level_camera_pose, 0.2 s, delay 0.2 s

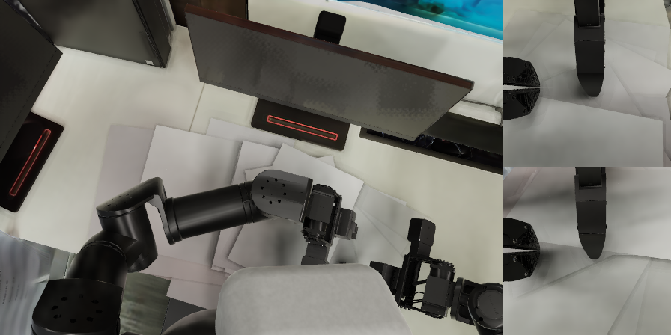R 193 1106 9, -56 81 16, 78 58 -22, 0. L 215 1106 89, 37 92 -10, -89 38 25, 0. Camera 1129, 0 98 21, 100 0 0
R548777252444581516578558478000 L554776272537592490411538525000

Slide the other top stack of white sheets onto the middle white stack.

R549777252444582516579558478000 L548776275537593490411538525000
